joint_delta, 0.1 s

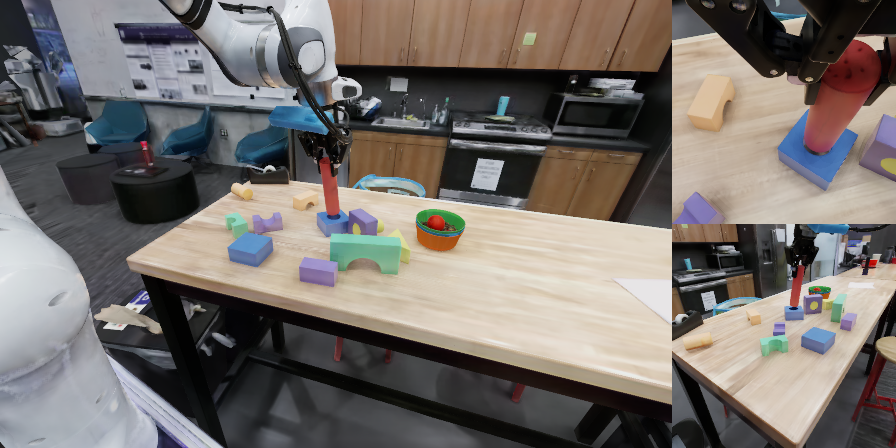R joints -7 -3 3 -126 1 137 0, 580 -40 179, 22 0 -98, -9 -100 -2, 35. Camera -39 -380 418, 78 40 -48, 46 -89 1

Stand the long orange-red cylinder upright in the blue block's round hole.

R500516500499499521500465
